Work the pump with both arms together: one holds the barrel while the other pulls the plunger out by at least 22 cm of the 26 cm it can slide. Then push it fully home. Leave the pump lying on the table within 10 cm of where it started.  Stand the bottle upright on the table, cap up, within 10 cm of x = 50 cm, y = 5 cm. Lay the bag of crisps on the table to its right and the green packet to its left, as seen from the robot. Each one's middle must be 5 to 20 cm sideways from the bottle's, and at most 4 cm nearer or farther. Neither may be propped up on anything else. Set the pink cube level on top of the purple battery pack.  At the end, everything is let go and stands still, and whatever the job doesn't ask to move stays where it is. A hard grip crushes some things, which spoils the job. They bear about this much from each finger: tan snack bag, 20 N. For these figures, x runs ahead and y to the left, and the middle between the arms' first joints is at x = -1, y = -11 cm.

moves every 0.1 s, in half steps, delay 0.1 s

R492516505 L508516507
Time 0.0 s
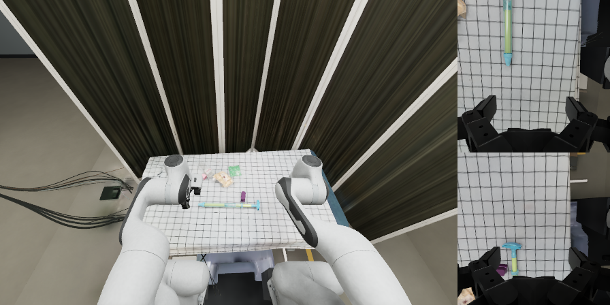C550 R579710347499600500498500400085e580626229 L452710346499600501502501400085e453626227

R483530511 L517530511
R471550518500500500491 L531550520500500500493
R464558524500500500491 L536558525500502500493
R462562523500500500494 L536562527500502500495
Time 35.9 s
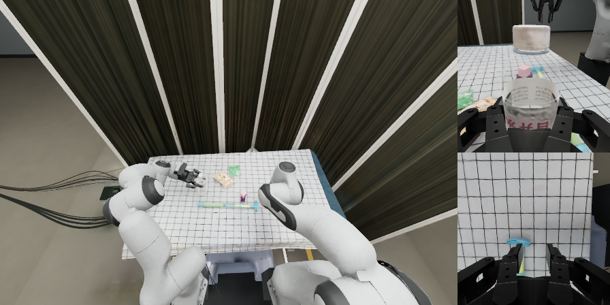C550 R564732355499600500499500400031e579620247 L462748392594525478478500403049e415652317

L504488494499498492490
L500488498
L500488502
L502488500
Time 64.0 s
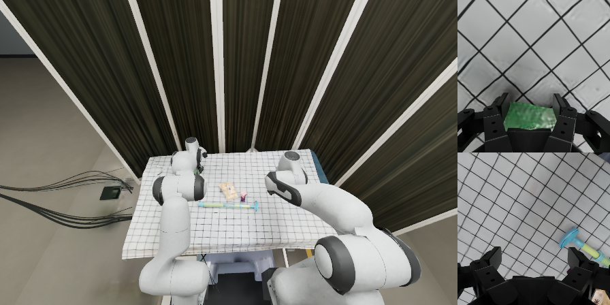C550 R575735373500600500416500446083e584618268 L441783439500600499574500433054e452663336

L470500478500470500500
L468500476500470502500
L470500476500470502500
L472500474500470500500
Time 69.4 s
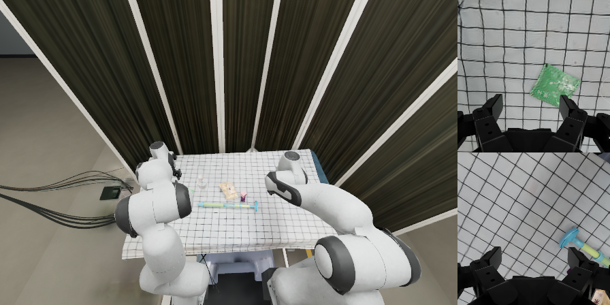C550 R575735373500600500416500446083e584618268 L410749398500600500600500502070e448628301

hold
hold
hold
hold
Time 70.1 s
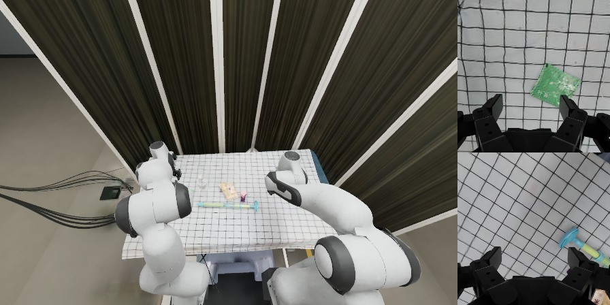C550 R575735373500600500416500446083e584618268 L409749398500600500600500502070e448628302

done
